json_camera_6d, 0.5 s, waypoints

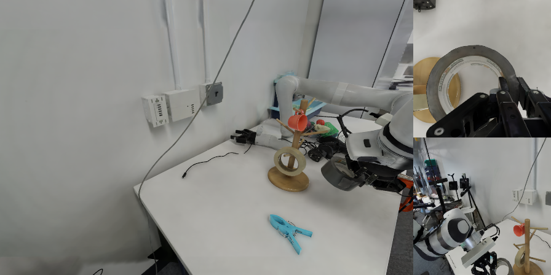R 463 129 507, 26 57 78, 48 62 -62, 16. Camera 513, -5 -89 -45
{"arm": {"position": [0.463, 0.129, 0.507], "rotation": [0.836, -0.538, 0.113, 0.483, 0.621, -0.617], "gripper": 0.016}}

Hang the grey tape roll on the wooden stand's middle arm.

{"arm": {"position": [0.446, 0.049, 0.460], "rotation": [0.996, 0.006, -0.091, -0.044, 0.906, -0.422], "gripper": 0.000}}
